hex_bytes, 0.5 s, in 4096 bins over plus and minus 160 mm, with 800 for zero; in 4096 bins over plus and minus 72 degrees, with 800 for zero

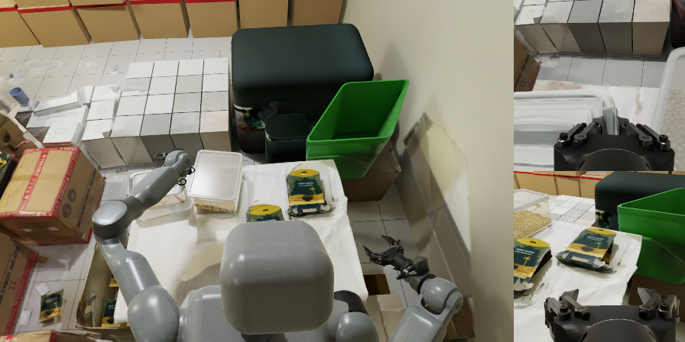R 411 1129 403, -35 57 74, 90 -2 43, 89. L -383 1209 772, -24 87 43, 97 16 20, 21. Camera 1346, -2 84 54, 100 2 0

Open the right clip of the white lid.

80080080080080080000081B7D37C764E803717EAA
